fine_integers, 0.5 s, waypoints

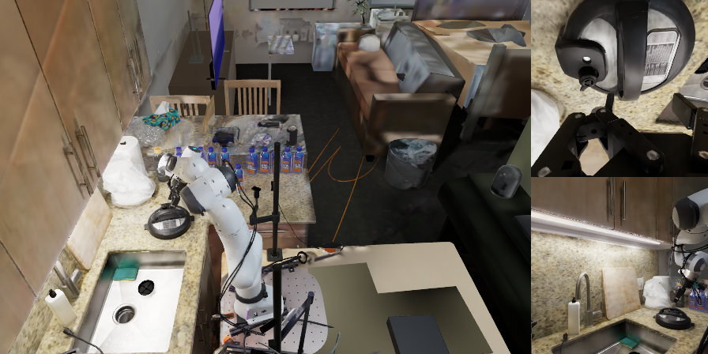R 362 -492 308, 45 8 -89, -16 99 1, 65. Camera 17 964 1626, -7 -77 -63, -100 10 0
36171,-49155,30755,-2105,26610,609,6532

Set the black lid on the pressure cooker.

39307,-49416,24026,-2386,26791,672,6509
